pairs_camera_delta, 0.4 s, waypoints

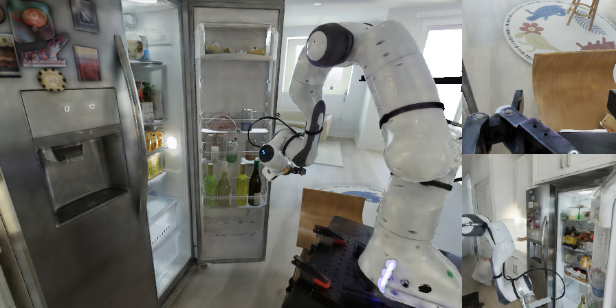R 312 96 1129, 52 28 81, 83 4 -55, 88. Camera 1342, 2 -95 -30

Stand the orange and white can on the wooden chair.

position x=-136 y=-131 z=+14 rotation rx=+4.7 ry=-29.1 rz=-1.5
